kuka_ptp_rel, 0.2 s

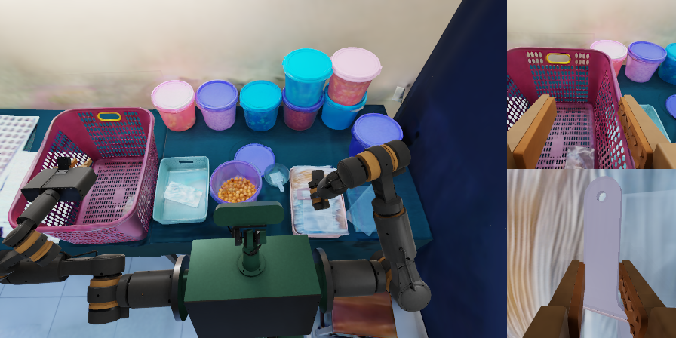R joints 63 107 99 116 101 -17 13, 392 -305 105, 34 -29 -90, -93 6 -37, 17. L joints -130 6 45 -147 -92 85 -61, 335 488 485, 93 -3 -37, -2 -100 1, 35. Camera -149 -7 1153, 54 -2 -84, -5 -100 -1

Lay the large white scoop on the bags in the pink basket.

R: PTP_REL {A1 -0.11, A2 0.21, A3 -0.19, A4 -0.01, A5 0.01, A6 0.28, A7 -0.05}
R: GRIP(0.0)
L: GRIP(35.3)
